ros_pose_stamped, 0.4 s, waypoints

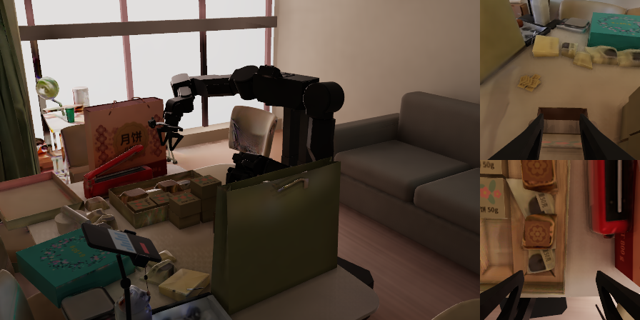R 461 -346 205, 26 -4 -97, -16 -99 0, 78. L 527 116 152, 87 24 -42, 26 -97 0, 38. Base. Camera 1604 1255 848, -66 -67 -34, -71 70 0
right_pose: {position: {x: 0.4614, y: -0.3457, z: 0.2050}, orientation: {x: 0.988, y: -0.078, z: 0.130, w: 0.011}}
right_gripper: {position: 0.0783}
left_pose: {position: {x: 0.5270, y: 0.1160, z: 0.1520}, orientation: {x: -0.836, y: -0.111, z: -0.532, w: 0.070}}
left_gripper: {position: 0.0382}
base: {forward: 0.0000, left: 0.0000, turn_left: 0.000}

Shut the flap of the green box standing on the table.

right_pose: {position: {x: 0.4613, y: -0.3457, z: 0.2049}, orientation: {x: 0.988, y: -0.078, z: 0.129, w: 0.011}}
right_gripper: {position: 0.0793}
left_pose: {position: {x: 0.5318, y: 0.1149, z: 0.1448}, orientation: {x: -0.837, y: -0.116, z: -0.531, w: 0.065}}
left_gripper: {position: 0.0380}
base: {forward: 0.0000, left: 0.0001, turn_left: 0.000}
